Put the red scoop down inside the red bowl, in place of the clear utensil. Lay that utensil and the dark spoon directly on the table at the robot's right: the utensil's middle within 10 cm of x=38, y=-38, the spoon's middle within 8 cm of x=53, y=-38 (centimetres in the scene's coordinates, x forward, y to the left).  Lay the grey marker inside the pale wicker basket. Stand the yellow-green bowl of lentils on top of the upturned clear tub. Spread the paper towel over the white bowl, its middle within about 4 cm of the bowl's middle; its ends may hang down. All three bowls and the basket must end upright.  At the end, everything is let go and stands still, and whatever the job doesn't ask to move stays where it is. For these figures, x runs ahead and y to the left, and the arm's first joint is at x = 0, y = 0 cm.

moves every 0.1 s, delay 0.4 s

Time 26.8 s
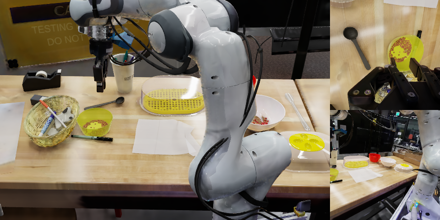C536 R444702552495596473497473404034e516608475

R506501512501503495500
R504501511500503496500
R501501509
R499500506
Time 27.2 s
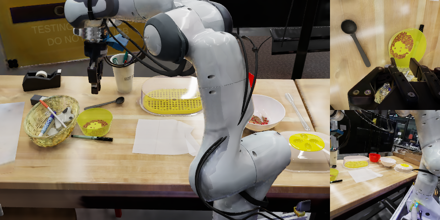C536 R442703553495596472496472404034e514611477

R498500503
hold
R499498498
R500498498
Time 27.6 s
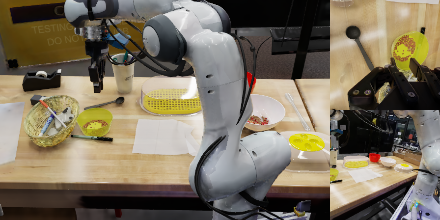C536 R443704555499596472492472404034e513612479

R500499497
R500499497
R500499497
R501499498
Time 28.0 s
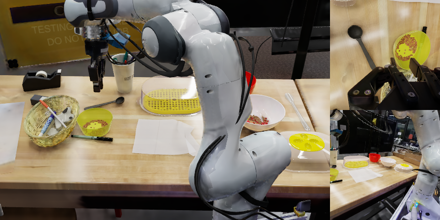C536 R443704556499596472492472404034e513613480

R501499498
R501499498
R501499498
R502499498
R502499498
R502500498
R502500498
R502500498
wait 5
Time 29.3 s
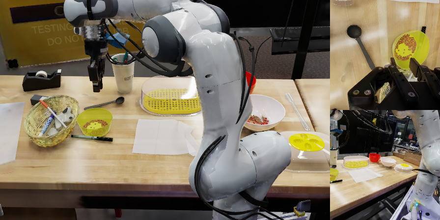C536 R443704555499596472492472404034e513613479

R499501502
R499501502
R499513501
R498525499
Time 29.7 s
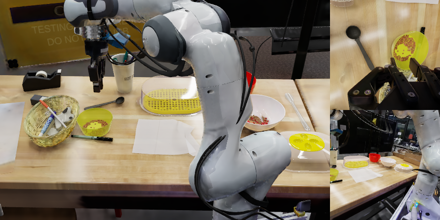C536 R443704555499596472492472404034e513613479

R497539497
R496548496
R494547495
R493543496
R493534497
R493526498
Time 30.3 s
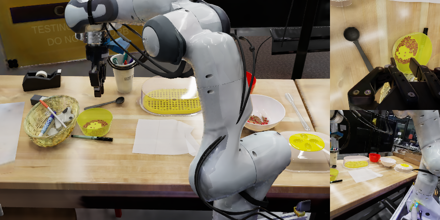C536 R444709554499596472491472404034e513613479

R494520500
R494517500
R494512502
R494509503
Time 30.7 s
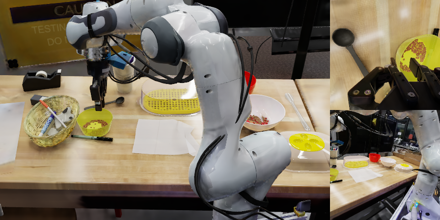C536 R444721551499596472491472405034e512614480

R494507504
R494506504
R494506504501498501466
R494506503501498501466
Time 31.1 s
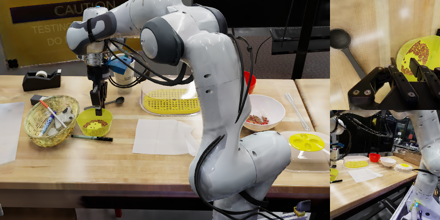C536 R444724550499596472491472405034e512615480

R496505503501498501470
R497503503500499501479
R499500503500499500488
R499499503
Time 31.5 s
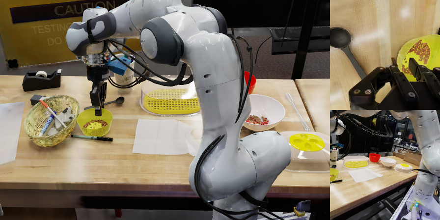C536 R443725550499596472491472404026e512615480

R500499502
hold
hold
hold
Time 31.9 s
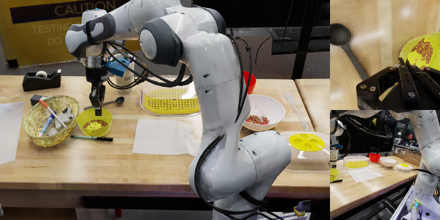C536 R442726551499596473492473404004e511615481

hold
hold
hold
hold
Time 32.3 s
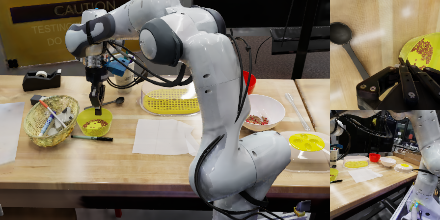C536 R442726551498596473493473404004e511615481

hold
hold
R507491499
R512482497
